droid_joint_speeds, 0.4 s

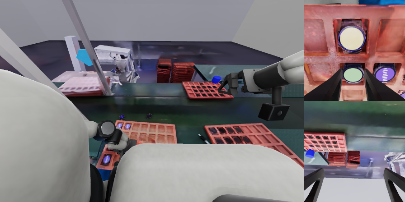R joints 59 92 127 -127 33 -67 -99, 321 -243 403, 57 0 -82, -4 100 -2, 89. L joints -68 73 -113 -127 -72 -20 -42, 202 189 54, 0 0 -100, 8 100 0, 33. Torso joints 618. Base. Camera 65 60 598, 70 0 -71, 0 -100 1

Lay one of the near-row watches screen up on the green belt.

[0.00, 0.00, 0.00, 0.00, 0.00, 0.00, 0.00, 0.00, 0.05, -0.05, 0.02, 0.06, -0.01, 0.03, 0.00, 0.63, 0.000, 0.000, 0.000, 0.000]
